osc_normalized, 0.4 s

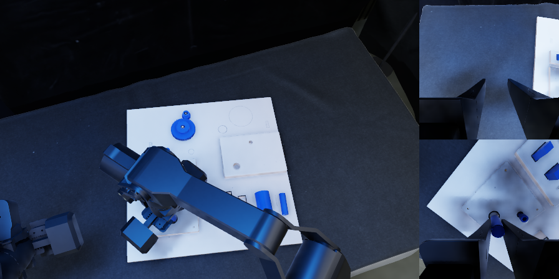R 349 35 55, 2 0 -100, 56 -83 0, 12. L 362 267 157, 56 0 -83, 0 -100 0, 32. Camera 150 11 771, 42 -14 -90, -30 -95 0

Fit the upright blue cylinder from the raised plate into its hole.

[-0.002, 0.000, -0.019, 0.000, 0.000, 0.000, 0.86, 0.000, 0.000, 0.000, 0.000, 0.000, 0.000, 0.26]
